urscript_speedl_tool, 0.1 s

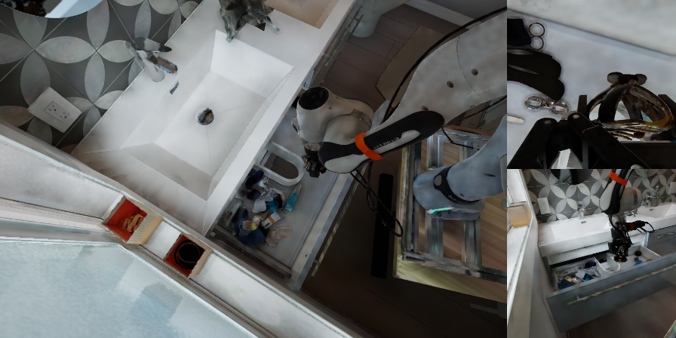R 219 840 280, 26 95 -15, -27 -8 -96, 70. Camera 751, -1 95 30, 100 1 0

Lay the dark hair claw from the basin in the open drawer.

speedl(in_tool([0.002, 0.001, 0.128, -0.03, 0.06, 0.15]), a=5)
rq_move(168)
